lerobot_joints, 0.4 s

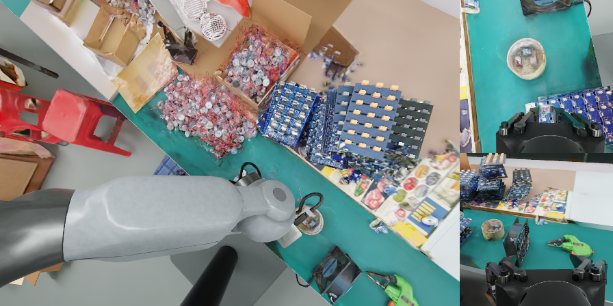R joints 42 -62 -107 139 41 -20 -17, 290 -322 212, 77 23 -59, 28 -96 -2, 89. L joints 139 75 -71 -80 -60 22 37, 486 42 106, -4 -19 -98, -99 16 1, 23. Camera 559 113 719, -7 22 -97, 63 -75 -21
{"right_j1.pos": 42.4, "right_j2.pos": -61.8, "right_j3.pos": -106.5, "right_j4.pos": 139.1, "right_j5.pos": 41.1, "right_j6.pos": -20.2, "right_j7.pos": -17.5, "right_grip.pos": 100, "left_j1.pos": 139.3, "left_j2.pos": 75.3, "left_j3.pos": -71.2, "left_j4.pos": -79.7, "left_j5.pos": -59.6, "left_j6.pos": 22.2, "left_j7.pos": 37.4, "left_grip.pos": 26}

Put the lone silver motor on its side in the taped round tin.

{"right_j1.pos": 42.4, "right_j2.pos": -61.8, "right_j3.pos": -106.5, "right_j4.pos": 139.1, "right_j5.pos": 41.1, "right_j6.pos": -20.2, "right_j7.pos": -17.5, "right_grip.pos": 100, "left_j1.pos": 143.3, "left_j2.pos": 82.6, "left_j3.pos": -74.9, "left_j4.pos": -72.1, "left_j5.pos": -64.5, "left_j6.pos": 27.7, "left_j7.pos": 36.3, "left_grip.pos": 13}
